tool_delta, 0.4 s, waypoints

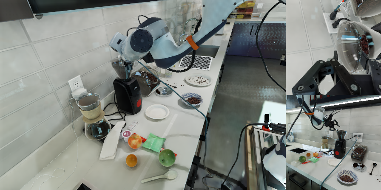R -118 255 754, -32 43 85, 14 90 -41, 49. Camera 622, -4 55 84, 100 7 0

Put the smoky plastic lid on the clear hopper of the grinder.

R500498460496498498517
